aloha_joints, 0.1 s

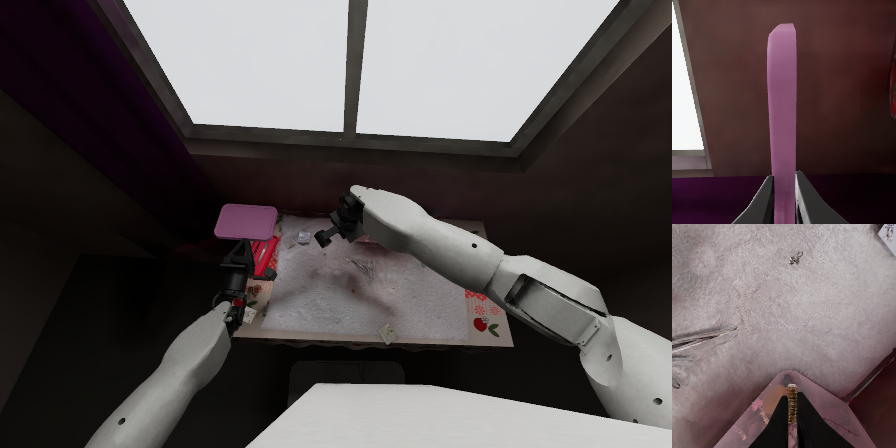R joints -37 -22 68 82 43 -18 74, 525 31 115, 6 9 -99, 81 58 11, 5. L joints -21 37 -19 -92 -54 14 -31, 477 322 147, 100 -5 -1, -1 0 -100, 11. Torso joints -170. Base. Head 0 62. Camera 160 60 878, 47 0 -89, 1 -100 1
[-0.363, 0.644, -0.340, -1.606, -0.936, 0.250, -0.533, 0.13, -0.650, -0.381, 1.182, 1.427, 0.744, -0.308, 1.292, 0.05, -0.170, 0.000, 0.000, 0.000, -0.001, 1.077]

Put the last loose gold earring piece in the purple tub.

[-0.363, 0.644, -0.340, -1.606, -0.936, 0.250, -0.533, 0.00, -0.626, -0.420, 1.114, 1.478, 0.713, -0.382, 1.264, 0.03, -0.170, 0.000, 0.000, 0.000, 0.000, 1.076]
